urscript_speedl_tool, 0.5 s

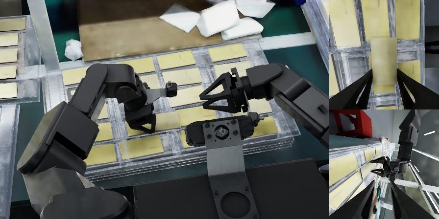R 97 1034 853, -95 26 -16, -26 -97 -4, 35. L -40 1133 866, 34 94 3, 13 -2 -99, 53. Camera 1170, 0 78 62, 100 0 0

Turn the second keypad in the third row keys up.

speedl(in_tool([0.000, 0.000, 0.000, 0.00, 0.00, 0.00]), a=5) # right
rq_move(164) # right
speedl(in_tool([0.031, 0.008, -0.075, 0.02, 0.12, -0.01]), a=5) # left
rq_move(137) # left
